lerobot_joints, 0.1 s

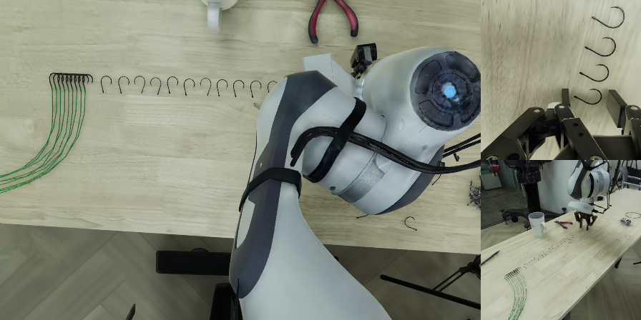R joints 2 57 -20 -91 27 143 51, 648 -187 15, 0 0 -100, 99 14 0, 44. Camera 645 -10 751, -15 2 -99, 1 -100 -2
{"j1.pos": 1.8, "j2.pos": 56.8, "j3.pos": -19.9, "j4.pos": -90.8, "j5.pos": 26.8, "j6.pos": 143.3, "j7.pos": 50.5, "grip.pos": 49}

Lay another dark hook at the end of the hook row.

{"j1.pos": 2.9, "j2.pos": 52.6, "j3.pos": -20.9, "j4.pos": -96.1, "j5.pos": 27.4, "j6.pos": 143.6, "j7.pos": 52.3, "grip.pos": 61}
